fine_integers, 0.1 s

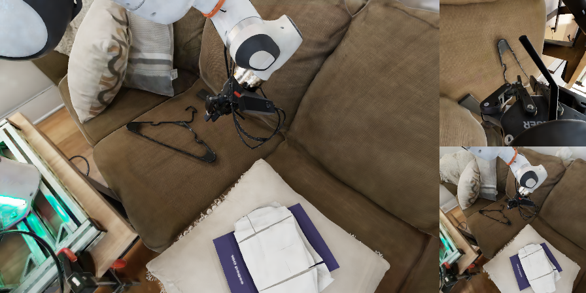R 502 -179 181, -54 43 -73, -70 25 66, 26. Camera 231 -527 741, 31 39 -86, 64 -76 -11
50162,-17883,18051,14687,-22891,-10180,2636

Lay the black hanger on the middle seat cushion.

done
